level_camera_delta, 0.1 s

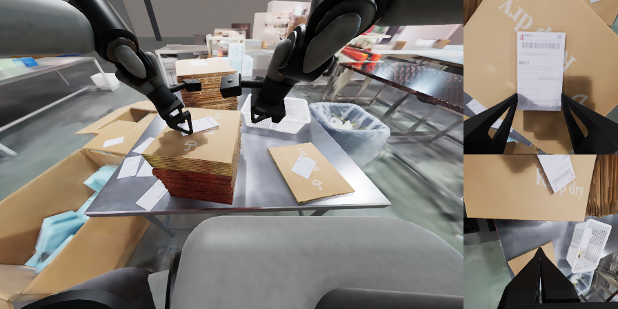R 66 196 322, -21 91 36, 6 -36 93, 0. L -153 244 367, 30 94 17, 55 -3 -83, 75. Base. Camera 499, 0 72 69, 100 0 0

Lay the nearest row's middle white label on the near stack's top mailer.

R500500500 L503501500499501499496 B500500500
